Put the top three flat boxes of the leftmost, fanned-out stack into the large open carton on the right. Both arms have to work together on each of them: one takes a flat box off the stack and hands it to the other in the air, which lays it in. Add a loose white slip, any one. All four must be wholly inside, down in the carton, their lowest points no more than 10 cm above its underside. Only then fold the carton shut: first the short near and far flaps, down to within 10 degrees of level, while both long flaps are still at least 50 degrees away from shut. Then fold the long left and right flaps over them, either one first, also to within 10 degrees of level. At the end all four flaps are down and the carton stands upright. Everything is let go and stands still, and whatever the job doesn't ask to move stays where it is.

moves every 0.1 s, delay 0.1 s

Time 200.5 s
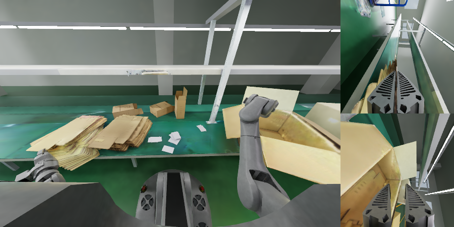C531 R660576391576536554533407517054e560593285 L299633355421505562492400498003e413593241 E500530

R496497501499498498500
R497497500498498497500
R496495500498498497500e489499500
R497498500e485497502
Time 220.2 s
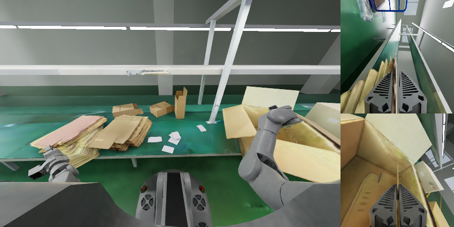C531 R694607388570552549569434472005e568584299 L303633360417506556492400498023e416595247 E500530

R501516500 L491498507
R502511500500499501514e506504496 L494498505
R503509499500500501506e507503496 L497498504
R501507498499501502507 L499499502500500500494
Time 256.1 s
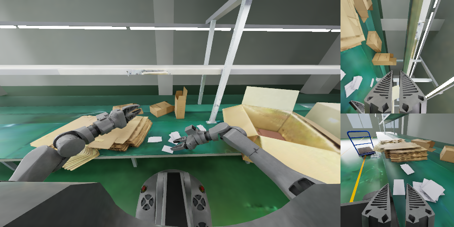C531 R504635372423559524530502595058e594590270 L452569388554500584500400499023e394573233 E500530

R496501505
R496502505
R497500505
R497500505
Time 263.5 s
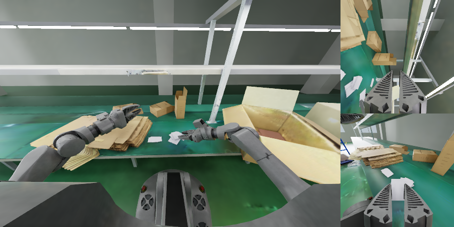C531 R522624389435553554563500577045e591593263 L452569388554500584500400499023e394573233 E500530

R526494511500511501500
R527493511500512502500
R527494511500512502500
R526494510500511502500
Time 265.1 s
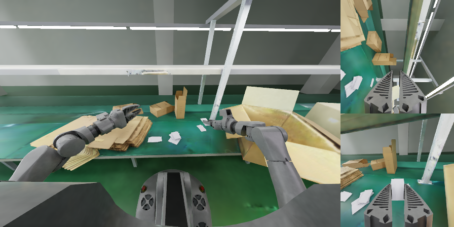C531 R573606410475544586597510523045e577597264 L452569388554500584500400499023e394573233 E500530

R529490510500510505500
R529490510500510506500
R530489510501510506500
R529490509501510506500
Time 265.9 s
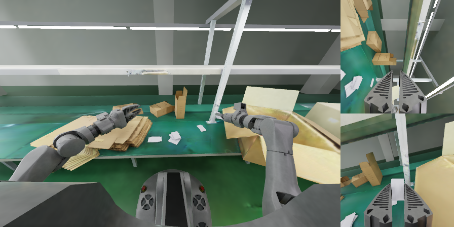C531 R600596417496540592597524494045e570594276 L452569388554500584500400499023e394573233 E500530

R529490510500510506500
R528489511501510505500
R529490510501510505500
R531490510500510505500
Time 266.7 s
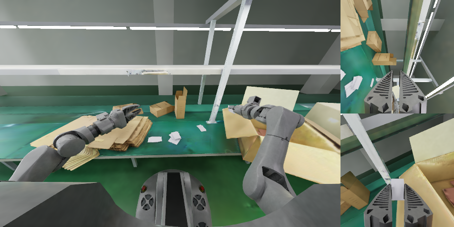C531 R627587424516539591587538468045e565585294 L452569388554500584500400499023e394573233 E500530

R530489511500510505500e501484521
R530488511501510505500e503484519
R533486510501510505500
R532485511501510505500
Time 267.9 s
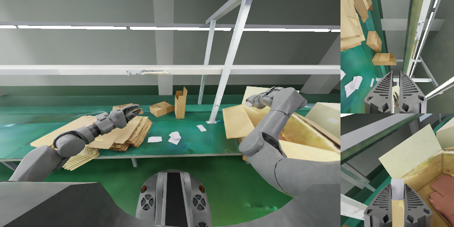C531 R662580431539545580565548441045e572565313 L452569388554500584500400499023e394573233 E500530

R521512492494498496500
R520520488492496494500
R518527485491494493500
R517532481490492492500
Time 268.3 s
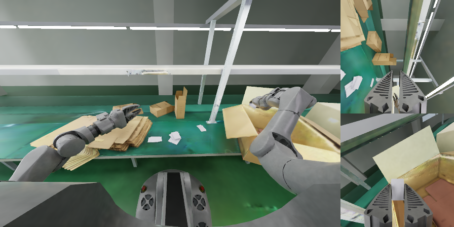C531 R669584428538549579572539442045e581566310 L452569388554499584500400499023e394573233 E500530

R517534478489491492500
R517536477488492492500
R517536477489492491500
R516535477489491491500e532509471
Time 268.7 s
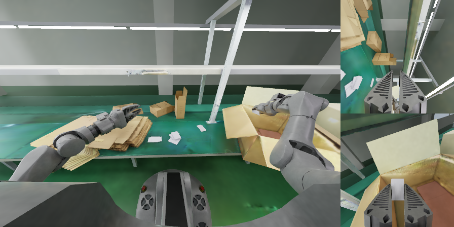C531 R674596421533555577583522448045e593569302 L452569388554499584500400499023e394573233 E500530

R519534477489491491500e532505471
R521532477490492491500
R519531478490492491500
R518532478490491490500
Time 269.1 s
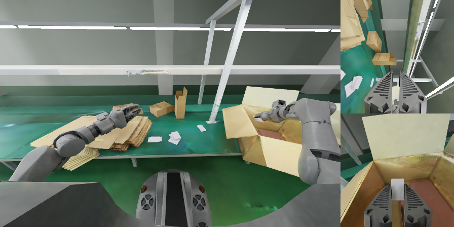C531 R678608414529562573591506459045e603570292 L452569388554500584500400499023e394573233 E500530

R520531478490491490500
R519532477489491490500
R519530478490491491500
R517528481491492492500
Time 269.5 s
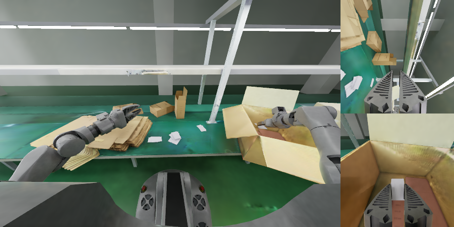C531 R684620406527568568596490472045e610570286 L452569388554500584500400499023e394573233 E500530

R516526483493494493500
R510516490496497495500
R506517493497498497500
R504519495497498498500
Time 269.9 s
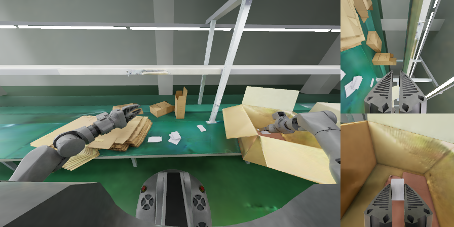C531 R687627402527571565596482479045e612569283 L452569388554500584500400499023e394573233 E500530

R504516495498498498500
R503510499
R502512499
R500513498
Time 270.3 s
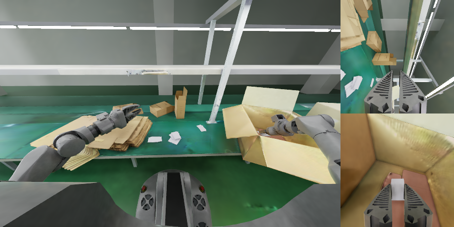C531 R688632401528572564596481480045e612569283 L452569388554500584500400499023e394573233 E500530

R499511499
R500510499
R500511498
R500510499
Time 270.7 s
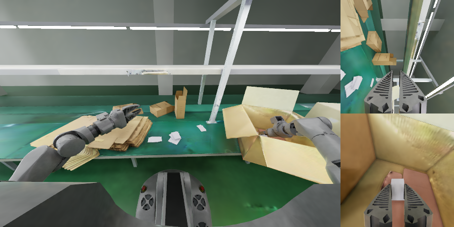C531 R688634402527572564596481480045e611570283 L452569388554500584500400499023e394573233 E500530

R501511499
R501508499
R500503500
hold
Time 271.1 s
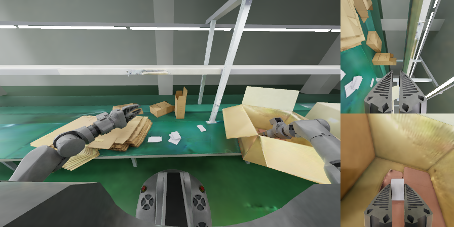C531 R688637401527572564596481480045e611570283 L452569388554500584500400499023e394573233 E500530

R500502500
R500503500
R500503500
R501502500
R501502499
hold
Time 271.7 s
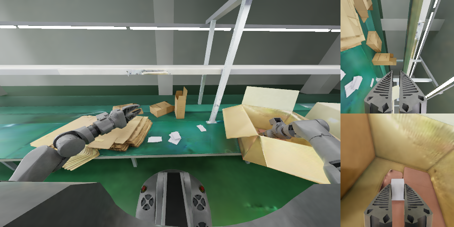C531 R688637401528572564596480481045e611571283 L452569388554500584500400499023e394573233 E500530

hold
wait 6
R499500500500500500514
R499500500500500500510
R499488496501500499500
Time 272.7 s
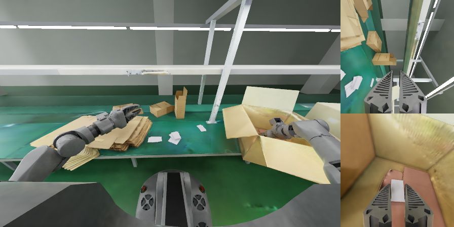C531 R688637401528572564596480481055e611571282 L452569388554500584500400499023e394573233 E500530

R499476493502499498500
R499472488502498498500
R499470486502498498500
R498470486501498498500
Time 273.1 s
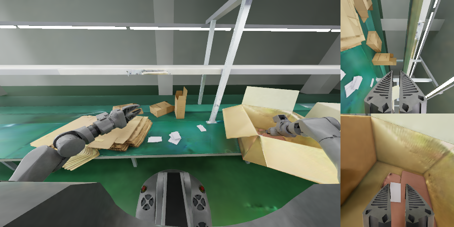C531 R688625398529568568596478482055e614572275 L452569388554500584500400499023e394573233 E500530

R497470486501498498500
R497469487502498498495
R496470487502497498495
R495471487501497498500
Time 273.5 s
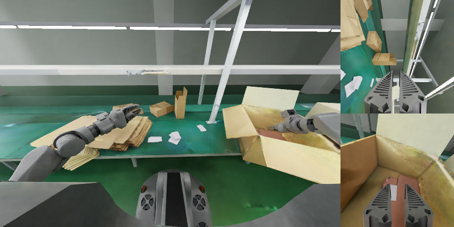C531 R688610394529564571595475484050e618571267 L452569388554500584500400499023e394573233 E500530

R496471487501498498500
R496472485502498498500
R495475483502498498500
R494480481502498499493
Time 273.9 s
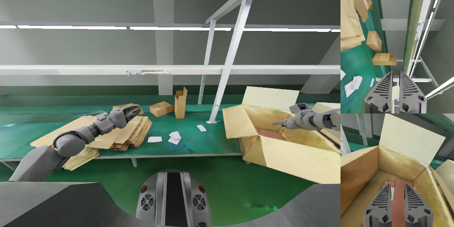C531 R688597388530560574595472485050e620570260 L452569388554500584500400499023e394573233 E500530

R494483479502498500493
R494487476502498501493
R494490474503498501500
R494494471503498501494
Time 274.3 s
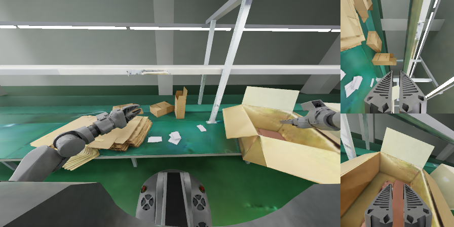C531 R687588380528556578595472485039e621571251 L452569388554500584500400499023e394573233 E500530

R494494469503499501500
R495496467503499501494
R495498465504499502500
R496499464504499502493
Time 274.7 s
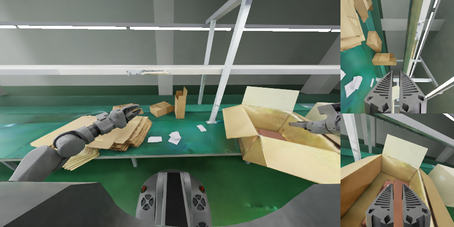C531 R686584367526551582596474485030e617574239 L452569388554500584500400499023e394573233 E500530

R496499464504499501495
R496499465504499501493
R496498464504499502495
R495497464504499502493
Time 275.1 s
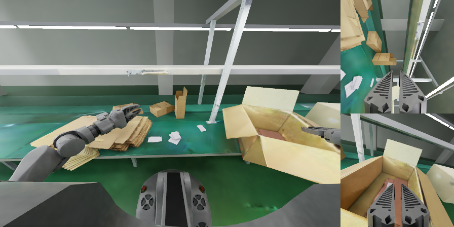C531 R685582352525546585596477485020e611578227 L452569388554500584500400499023e394573233 E500530

R495497465504499502495
R495497465505499502493
R495496465505499502500
R495496466504499502500
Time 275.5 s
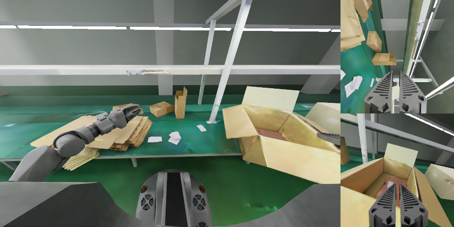C531 R684580338523541588597480484010e605580218 L452569388554500584500400499023e394573233 E500530

R496496471504500502500
R497497479503500502500
R497497483503499501495
R497496485503499501495
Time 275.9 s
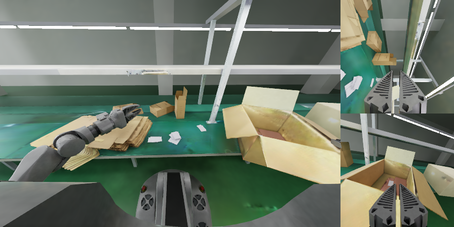C531 R683579328522537590597482484004e599582212 L452569388554500584500400499023e394573233 E500530

R498498486
R499498488501500501506
R498497491502500500505
R498497493502499500505
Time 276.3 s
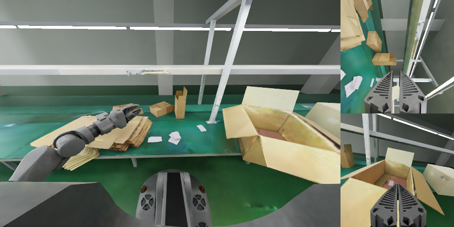C531 R683578323522536591597483483001e597582210 L452569388554500584500400499023e394573233 E500530

R498497494
R499497494501500501496
R499497494
R498498494
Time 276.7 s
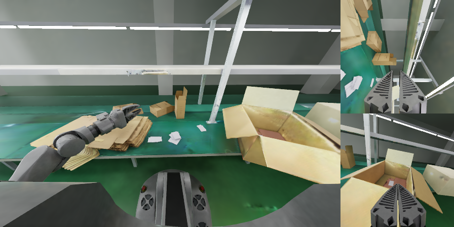C531 R683578321521535591597484483000e596582209 L452569388554500584500400499023e394573233 E500530

R498498497
R498497500
R498497500
R498497500
R498497501
R498497501
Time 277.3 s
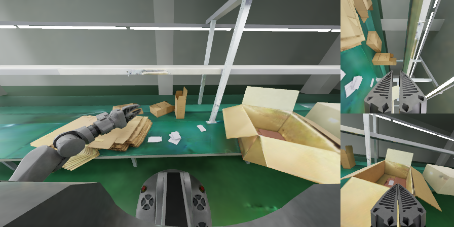C531 R683578320521535591597484483000e595582209 L452569388554500584500400499023e394573233 E500530

R499498500
hold
hold
hold
E300499
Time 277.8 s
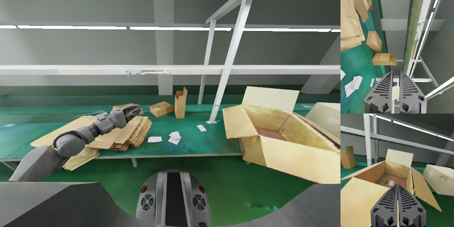C531 R682577320521535591597484484000e595582208 L452569388554500584500400499023e394573233 E491530

E300499
E346500
E420500
E481500
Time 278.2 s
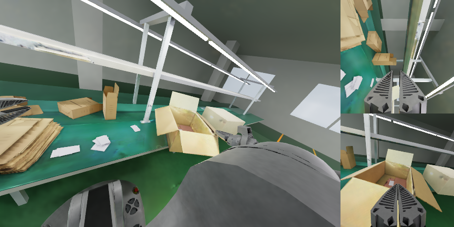C525 R614580400469535589591484538000e599584260 L382572335501500600500400500023e416576173 E463530

hold
hold
R500504496501500501500 L505502501500501502500
R501507491 L510504502500503503500
R503515482501500503500 L522509505499508506500
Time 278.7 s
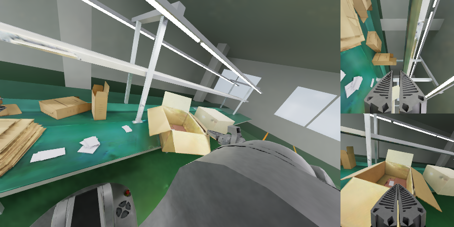C523 R603581405463533587588484544000e596585263 L378572327496499600502400499023e420575167 E460530

R504521475501500505500 L528513506499510509500
R506525472500500506500 L531512507499511510495
R506526471500500505500 L531512507499511510495
R506525471501500505500 L531511507499511510493
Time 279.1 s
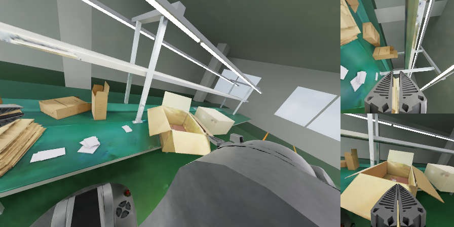C523 R604588395460529587589489545000e590588256 L390578329511501599516401499019e416574169 E460530

R506525471501500505500 L531511506499511510500
R505525472500501505500e488497476 L531511506499511510495
R505525472500501505500e491495475 L531511506500510510500
R508526470500501505500 L530510506501509510500
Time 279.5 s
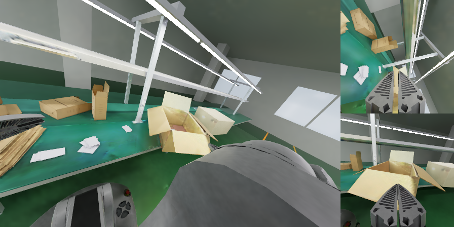C523 R606597384458525587589494545000e584588248 L403583332525505597530405497012e412573173 E460530

R506527472500500505500 L532510507501509509500
R505528474501500505500e495495485 L534510507502510509500
R504526477501500504500e498492484 L532508506502509509500
R507531485 L531507506503508509500
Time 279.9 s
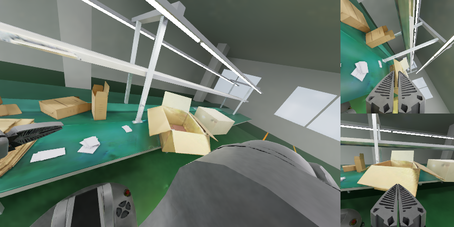C523 R608607373456521587589499545000e581587243 L416588335536507593541409491012e410574177 E460530

R502535495499501501500 L534507506504508509500
R499534501 L532506506504507508500
R495529511e507500507 L531506506504506508495
R493526518e511499510 L532506506504506509495
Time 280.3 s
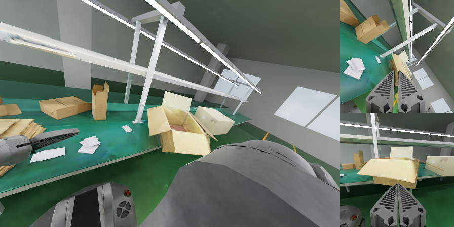C523 R607620373456521588590501545000e581588244 L430593337545509589551416483008e409575180 E460530

R499521517 L531505506505506508500
R495514525 L531505507505506508500
R490509535 L532506507505507509500
R489506536e508504520 L530505507505507508500
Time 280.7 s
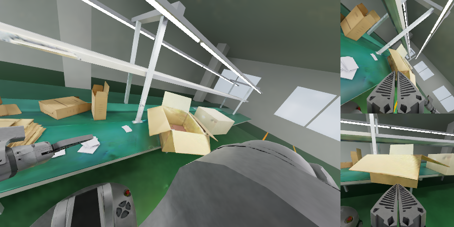C523 R606625382457521588590500544000e583589249 L443597339553510585559424473005e409577184 E460530

R492501527e509500513 L530505507505506508500
R496494520 L532505507505506509500
R495493516 L530504506505506508500
R497483503 L530504507505506508500
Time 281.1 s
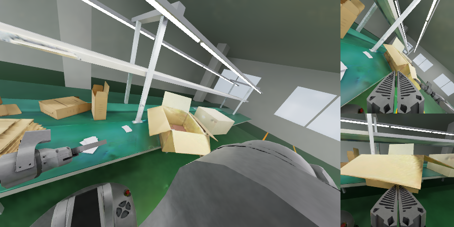C523 R604623391457521588590500544000e586589252 L456601341559512580564433463005e408579189 E460530

R500473491 L532505507505507509500
R505473485 L530504507505507508500
R504474487 L528504508505506508494
R504471490 L529505508505506508494
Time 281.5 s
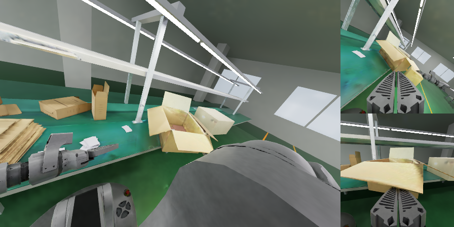C523 R604611388456520588589500545000e588585247 L470606344565515575568443453000e408581195 E460530

R503471491 L528504507504506507500
R501472496 L517501505503503505500
R500470502498500500500 L508500504502501503500
R499470504e516485495 L506500503502501502500
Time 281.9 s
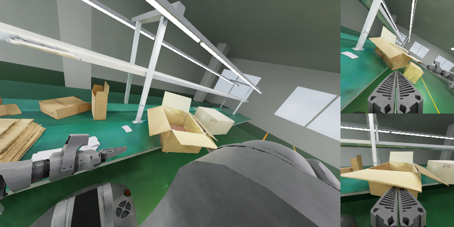C523 R605597386456521587589500545000e592580242 L478608345568518572569450448000e408583200 E460530

R497470508497500499500 L503499502
R496471512497500499500
R495472514497500499500
R494474517
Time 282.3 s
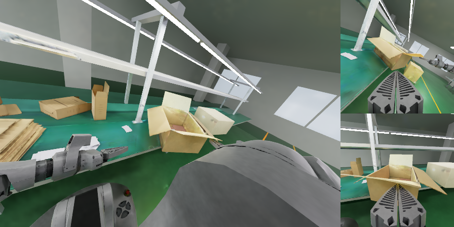C523 R604583390457523587590501544000e599575243 L479607346568517571569451447000e408583201 E460530

R493476521497499499500
R493478521
R492482525498500499500
R491486530498500499500
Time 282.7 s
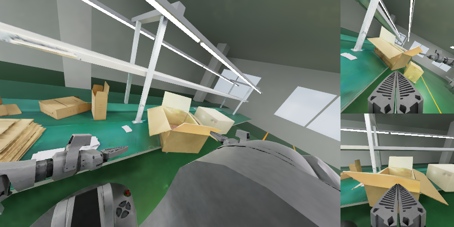C523 R602574399457526586590501544000e606571250 L479607346568517571569451446000e408583201 E460530

R490487531
R491488532498500499500
R491489533
R491495534497500499500e507498538
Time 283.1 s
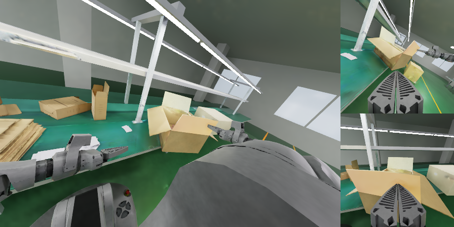C523 R598568412457528586589500545000e611569262 L479607346568517572569451446000e408583201 E460530

R491501534496500498500e506498539
R491507535495500498500
R491512535495500498500
R492514534495500497500
